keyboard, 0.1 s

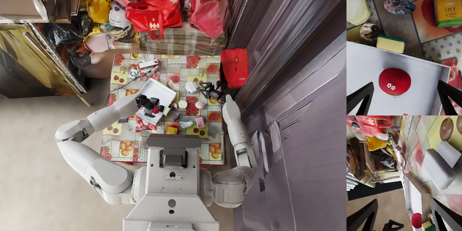R 205 1285 646, -75 29 59, 17 95 -24, 73. L -117 1300 475, 38 93 0, -32 13 -94, 88. Camera 1416, 0 95 32, 100 0 0

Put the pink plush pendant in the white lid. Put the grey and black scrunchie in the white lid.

R> a1 r1 s9 i1 q1 l3 L> d3 s12 q1
